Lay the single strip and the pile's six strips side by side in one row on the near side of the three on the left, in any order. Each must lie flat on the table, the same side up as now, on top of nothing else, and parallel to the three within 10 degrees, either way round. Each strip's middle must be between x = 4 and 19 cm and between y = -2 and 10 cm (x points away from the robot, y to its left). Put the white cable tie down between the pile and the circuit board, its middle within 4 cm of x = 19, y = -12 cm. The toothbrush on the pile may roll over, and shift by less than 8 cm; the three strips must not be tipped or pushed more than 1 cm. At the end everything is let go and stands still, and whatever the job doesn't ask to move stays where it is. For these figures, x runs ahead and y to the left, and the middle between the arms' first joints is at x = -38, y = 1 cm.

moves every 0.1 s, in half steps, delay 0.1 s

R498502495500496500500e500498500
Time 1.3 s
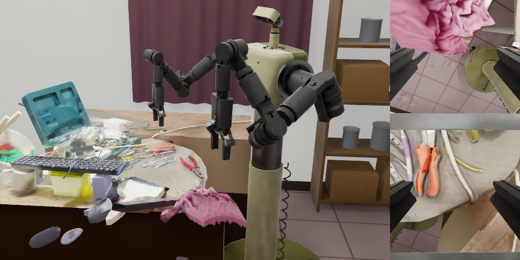C521 R452687767498600498462501592078e483650807 L520646574499600500464499593079e560613555

R493504478499486502500e496494499
R489508460498476506500e494488500
R489512443497466508500e491484501
R491518431498458506500e487478500
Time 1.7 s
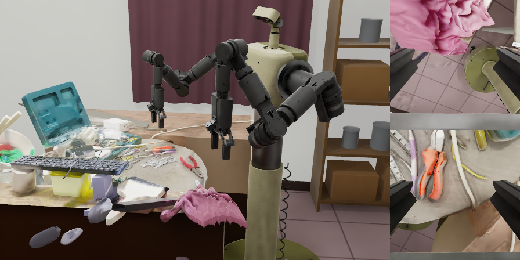C521 R451688762496600498451500587078e482648807 L520646574499600500464499593079e559613555

R498526425498454506500e487474501
R504530425496452505500e487472506
R511536429497452503500e485470505
R515540437497456503500e487468506
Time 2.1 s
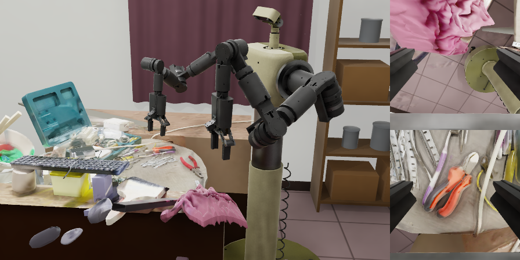C521 R451694747494600494424499565078e479643808 L520646574499600500464499593079e559613555

R521544448497460501500e486468508
R521542461498466499500e486468508
R517540472498470499500e489472507
R513534481500478500500e492476505
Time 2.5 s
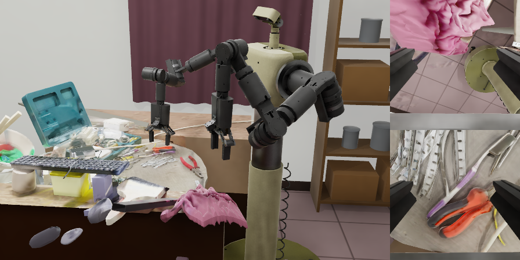C521 R456704737495600491409499541078e477637810 L520646574499600500464499593079e559613555

R510526489501486498500e493480502
R505514493500490500500e495488502
R501506496e499496502
hold
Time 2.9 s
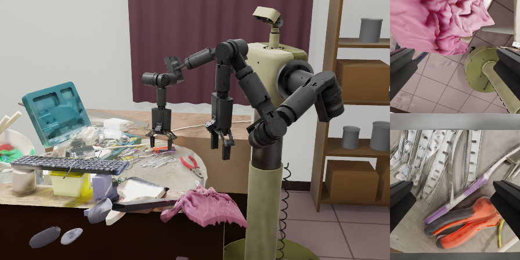C521 R457708736497600492405499532078e475633811 L520646574499600500464499593079e559613555

hold
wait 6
R500504500500502500476
R500506500500504500476
R502510501500502500461
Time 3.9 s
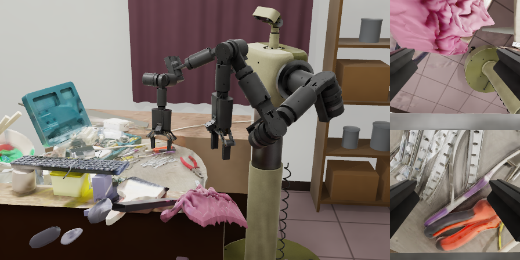C521 R457709735496600491405499532063e475633810 L520646574499600500464499593079e559613555

R502510501500500500479
R500510500500500500473
R500510500500500500484
R502514501500500500489
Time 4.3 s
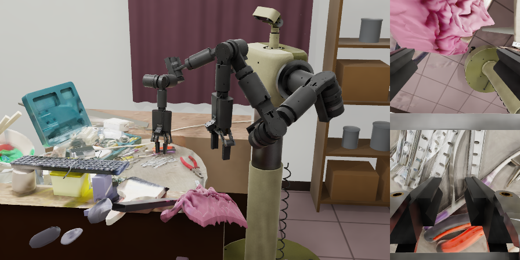C521 R458711735496600491405499532019e476634811 L520646574499600500464499593079e559613555

R502516501
R500510500
R499508502
R499510502
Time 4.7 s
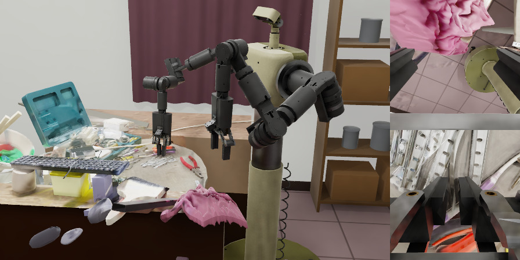C521 R458713735496600491405499532011e476635811 L520646574499600500464499593079e559613555

R500506500501500498488
R500502500501500498488
R500500500500500500494
hold
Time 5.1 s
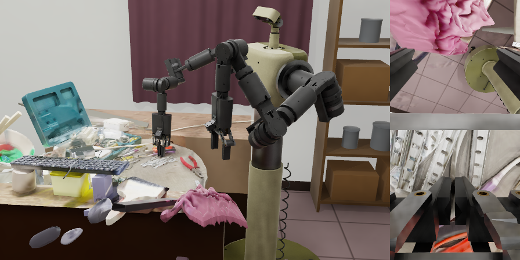C521 R457714735497600491405500532004e476636811 L520646574499600500464499593079e559613555

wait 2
R500494500
R500486500
R500472500
R500462500
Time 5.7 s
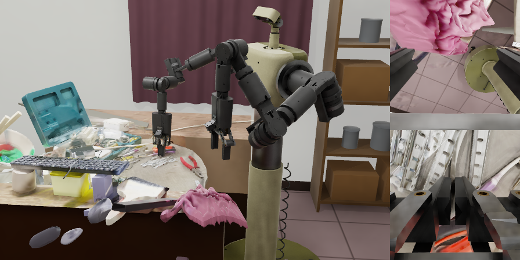C521 R458712735497600491405500532004e476635810 L520646574499600500464499593079e559613555

R498476499
R500494500
hold
hold
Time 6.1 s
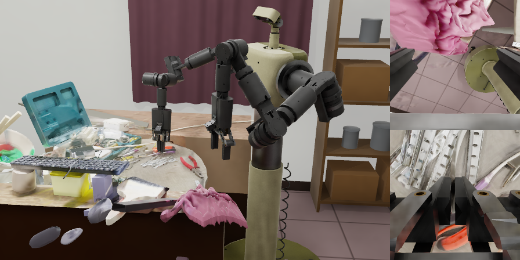C521 R457708735496600491405499532004e475633810 L520646574499600500464499593079e559613555

R496500494498502499497e500500496
R487500478e498500482
R477500459497504501497e494498464
R468500441496508500497e493494449
R464498429496508499497e493492433
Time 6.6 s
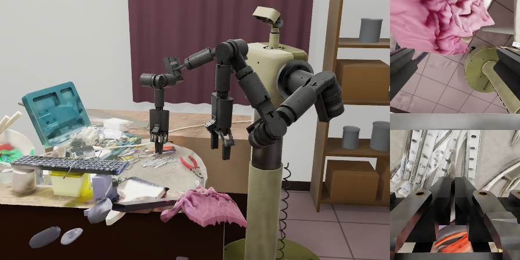C521 R454708729497599490406501535004e474633805 L520646574499600500464499593079e559613555

R464498423498508499497e495488421
R467500415498508499497e499486415
R469500416497508501497e503482411
R475500423500508500497e508478415
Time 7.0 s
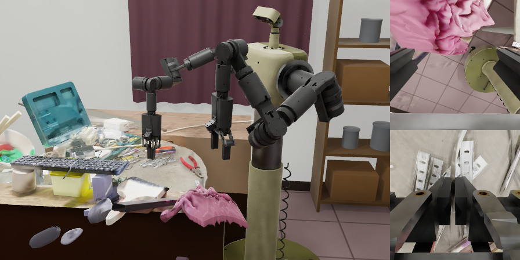C521 R446709713497599488409502541004e474630788 L520646574499600500464499593079e559613555

R484500428502506501497e512476415
R490502439502506501497e515476425
R496502447502504501497e517478432
R497502461504502501497e517480442
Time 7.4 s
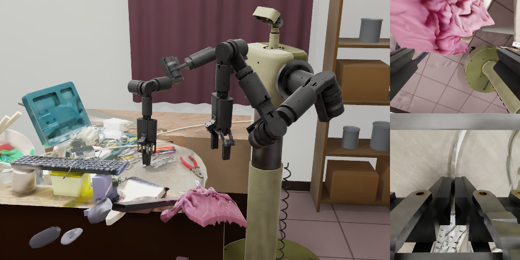C521 R443709699496599490411501546004e476626772 L520646574499600500464499593079e559613555

R501500473504502500497e514484456
R502500484e509490476
R501500492e502496494
hold
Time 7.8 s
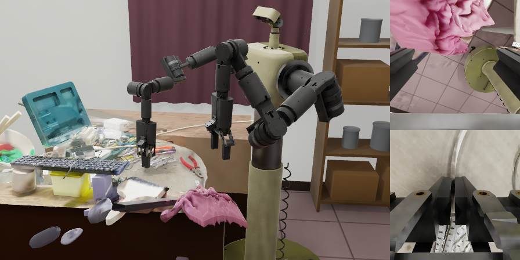C521 R443710694496600492412500547004e479623763 L520646574499600500464499593079e559613555

hold
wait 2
R500508500
R500514500
R500516500
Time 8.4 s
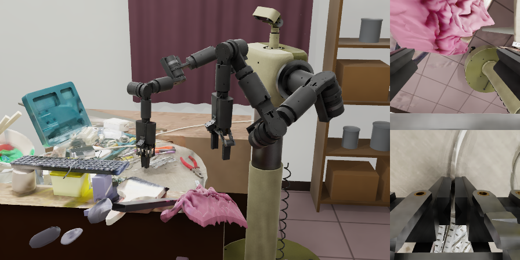C521 R443710694496600492412500547004e479623763 L520646574499600500464499593079e559613555

R500514500
R500512500
R500512500
R500506500
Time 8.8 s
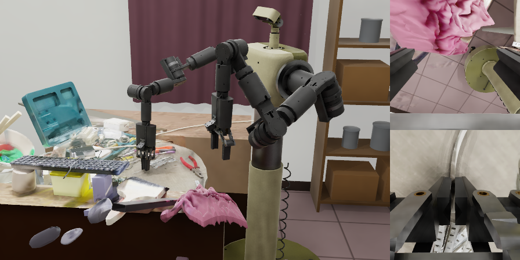C521 R443713694496600492412500547004e479624763 L520646574499600500464499593079e559613555

R500502500500500500521
R500500500500500500521
R500500500500500500519
R500500500500500500506
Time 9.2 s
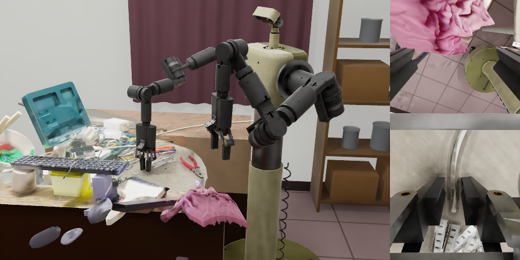C521 R443714694496600492412500547020e479624763 L520646574499600500464499593079e559613555

hold
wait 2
R502494501
R502486501
R500476500
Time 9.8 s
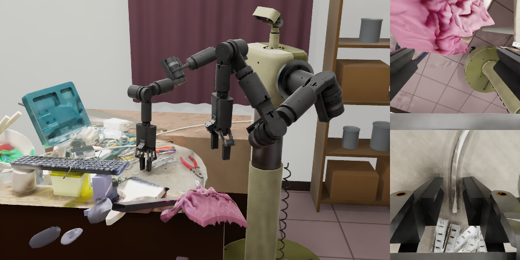C521 R443713693496600491412500547022e479624763 L520646574499600500464499593079e559613555

R498468499
R498480499
R500494500
hold
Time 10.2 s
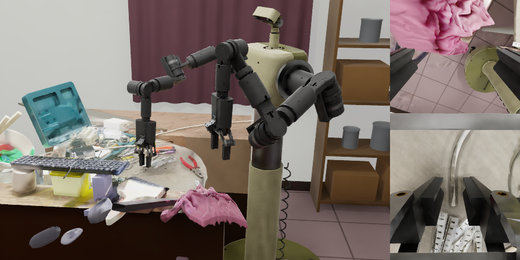C521 R442708693495600492411500547022e478622763 L520646574499600500464499593079e559613555

hold
hold
R501500503e497504508
R510500512498504499500e495512519
R521502523499508497500e491520535
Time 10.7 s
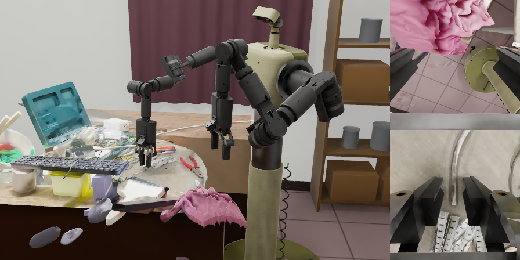C521 R443708694495599491412500547022e478623765 L520646574499600500464499593079e559613555

R532502535501510496500e490526543
R542502549502514494500e491530554
R549504563502514494500e491534565
R556506574504514495500e493536570
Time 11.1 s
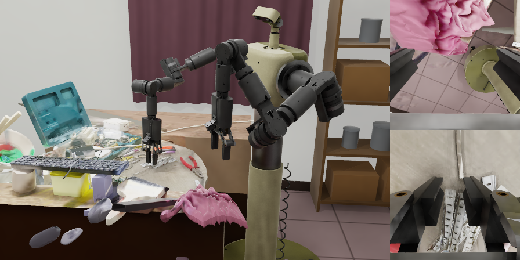C521 R451708702498600492417503556022e476628775 L520646574499600500464499593079e559613555

R559506582506514496500e498532570
R559504583508512496500e500528568
R556504585509510499500e502524563
R548504573506508500500e505520555
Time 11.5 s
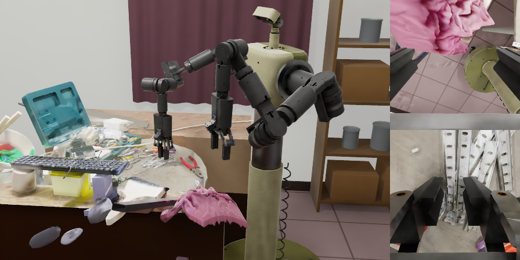C521 R463709719500600496423502564022e475635789 L520646574499600500464499593079e559613555

R537504556506506500500e504514542
R523502536e504508525
R508500514e502504511
R500500504
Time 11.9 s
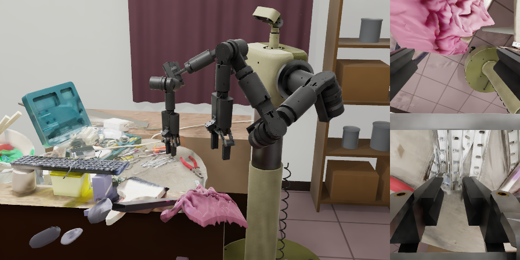C521 R470710729500600500426500567022e476637797 L520646574499600500464499593079e559613555

hold
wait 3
R499506504
R496510505500498500500
R496512505
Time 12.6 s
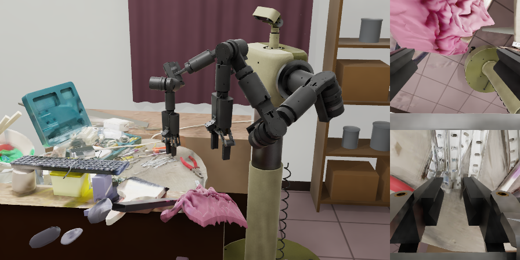C521 R470710730500600500426500567022e476638797 L520646574499600500464499593079e559613555

R499508504500498500500
R499506502
R499508502
R500510500
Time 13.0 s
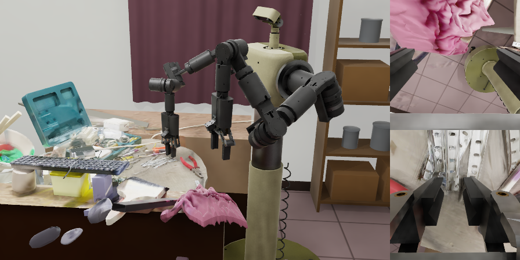C521 R470712730500600500425500566022e477638798 L520646574499600500464499593079e559613555

R500508500
R500506500
R499506502
R500506500
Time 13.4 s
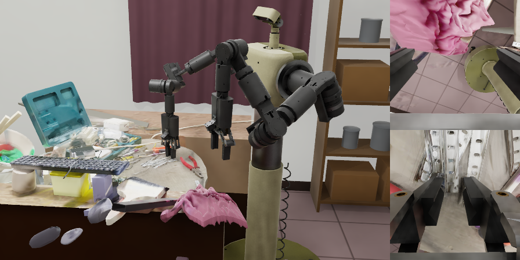C521 R470713730500600500425500566022e477639799 L520646574499600500464499593079e559613555

R500506500
R500506500
R500504500
R499504502
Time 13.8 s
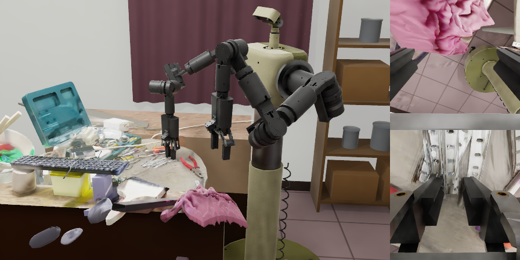C521 R469715730500600500425500566022e477640799 L520646574499600500464499593079e559613555

R500506500
R500506500
R500500500
hold
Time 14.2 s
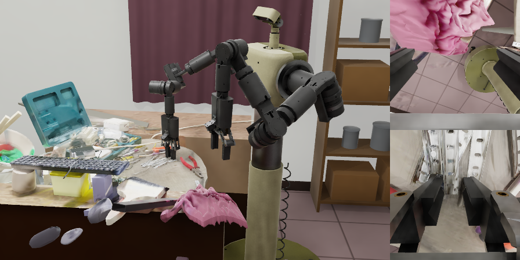C521 R469715730500600500425500566022e477640799 L520646574499600500464499593079e559613555

hold
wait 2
R500498500500500500487
R500496500500500500487
R499488502500500500490
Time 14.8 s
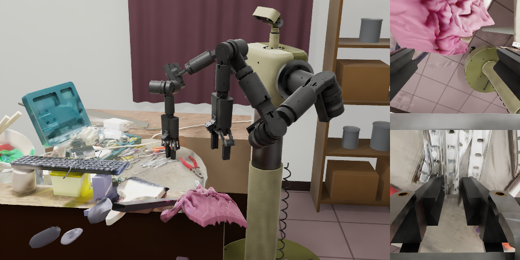C521 R470715730500600500425500566018e477639799 L520646574499600500464499593079e559613555

R499480502500500500495
R500466500500500500495
R500456500500500500495
R500474500500500500505
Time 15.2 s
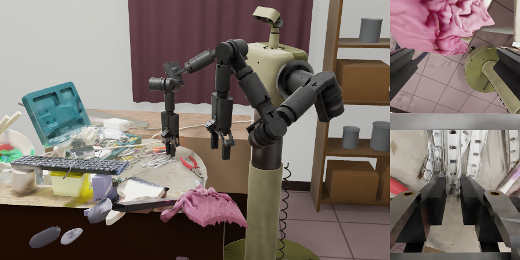C521 R470710730500600500425500566015e476638798 L520646574499600500464499593079e559613555

R500494500
hold
hold
R497500497e501500498
R495500485497496501500e499500491
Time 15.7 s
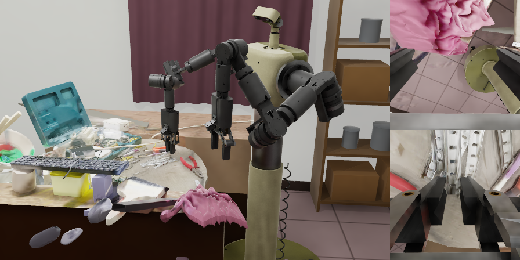C521 R469707730500600500425500566015e476636797 L520646574499600500464499593079e559613555

R490500471496488500500e500498483
R484502458495484502500e499496474
R478502445494482504500e500496466
R475502435492476504500e501496458
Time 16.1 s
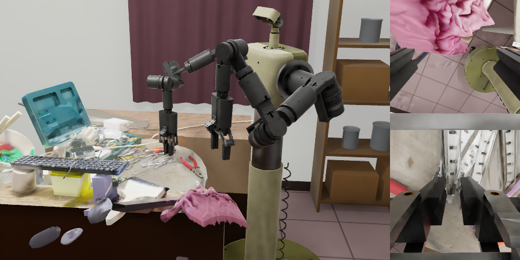C521 R467708723499600497419501558015e476636794 L520646574499600500464499593079e559613555

R474502426492472505500e502494454
R472500419491470507500e504492448
R469500416493468508500e506490443
R469502416494466511500e508488439
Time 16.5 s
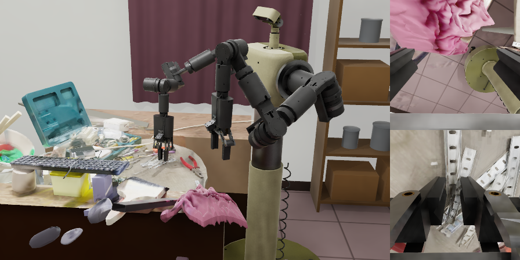C521 R461708708496600491408500539015e476635783 L520646574499600500464499593079e559613555

R472500413493462512500e511486440
R474500414495460513500e515484437
R474500420497460514500e516482438
R478500421499460515500e519480437
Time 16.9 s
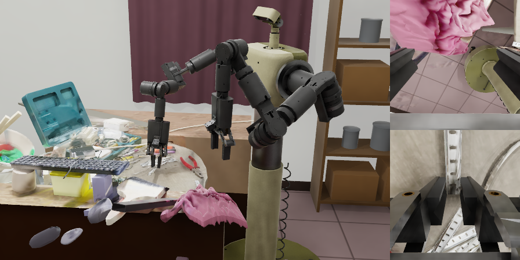C521 R454709690491598485401492510015e479631770 L520646574499600500464499593079e559613555

R478500426501460515500e522480440
R482502432501460515500e523480443
R485500437502462518500e524480447
R488500445505462517500e525480450
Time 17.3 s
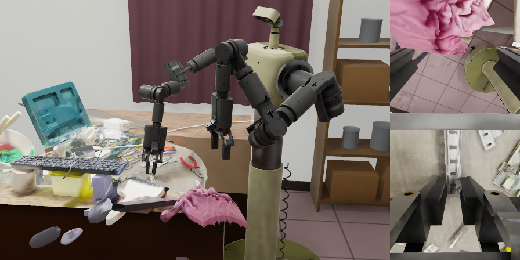C521 R449709675485597481404481479015e483627758 L520646574499600500464499593079e559613555

R490500452505464515500e525480454
R492500457505468515500e523482460
R496500464505472515500e523486466
R498500471504476512500e519488473
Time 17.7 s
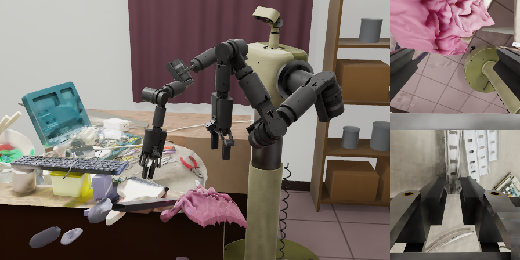C521 R447710665479596480416472454015e488623748 L520646574499600500464499593079e559613555

R497500480505480508500e516488478
R497500486504486506500e514490480
R498500493501494503500e505496491
R501500496e501500498
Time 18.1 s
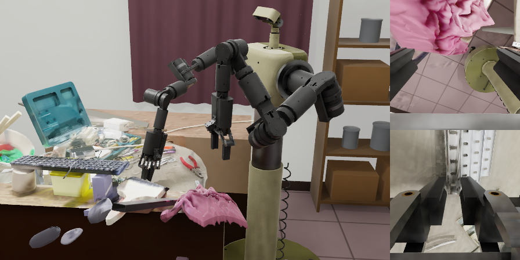C521 R447710661475595480425469442015e492621744 L520646574499600500464499593079e559613555

hold
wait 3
R499506504
R498514506
R497516508503500499500
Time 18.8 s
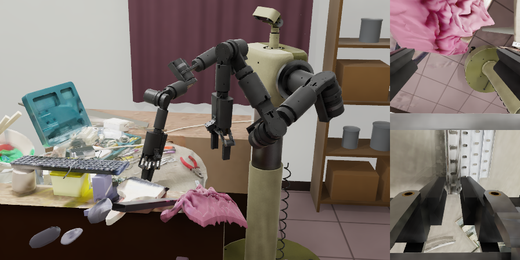C521 R447710661475595480425468442015e492621744 L520646574499600500464499593079e559613555

R499510504
R502510501
R500510500
R500506500500500500514
